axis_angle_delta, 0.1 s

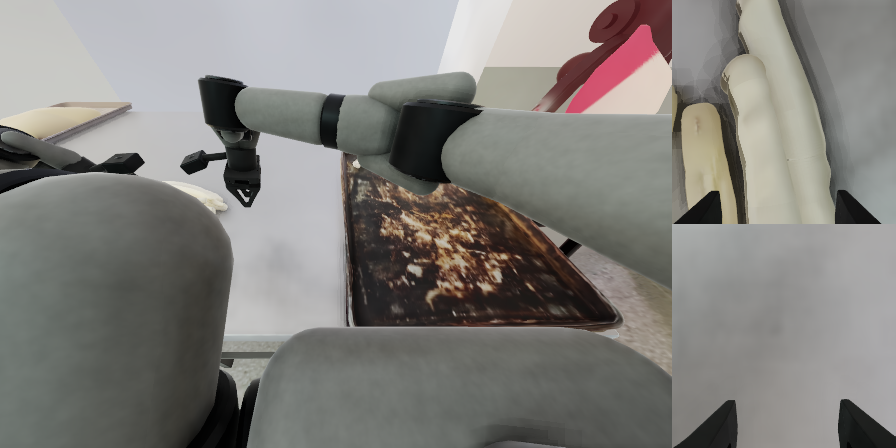R 451 277 115, -4 19 -98, 97 24 1, 37. L 402 486 113, 4 -48 -88, -100 -8 0, 41. Base. Camera 66 61 422, 70 0 -72, 0 -100 0

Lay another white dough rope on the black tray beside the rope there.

right gripper: 3.6
left gripper: 4.2
base: 0.0 0.9 0.0
